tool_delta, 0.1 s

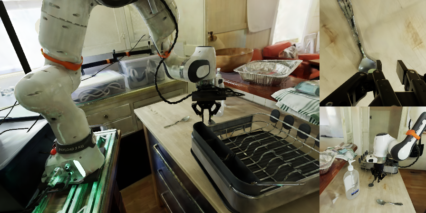R 180 448 736, 2 100 -1, -98 3 21, 29. Camera 509, -5 43 90, 99 11 0

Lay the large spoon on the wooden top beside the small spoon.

R507478500497499481499
